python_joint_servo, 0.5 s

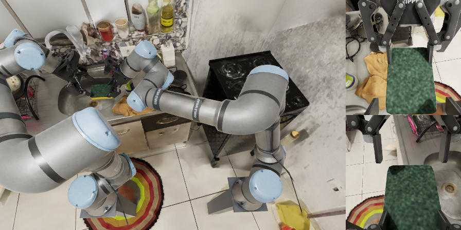R joints -31 -117 -81 -35 112 -27, 439 304 344, -3 67 -74, 100 4 0, 65. L joints -53 -84 -99 -107 64 129, 436 375 372, 2 -53 -85, -100 -4 1, 87. Camera -128 30 1039, 52 -3 -85, -3 -100 2
right.servo_j([-0.541, -2.043, -1.415, -0.615, 1.949, -0.463])
right.gripper.move(0.065)
left.servo_j([-0.930, -1.463, -1.728, -1.865, 1.124, 2.248])
left.gripper.move(0.087)

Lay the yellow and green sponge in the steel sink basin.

right.servo_j([-0.528, -2.055, -1.311, -0.714, 1.940, -0.460])
right.gripper.move(0.024)
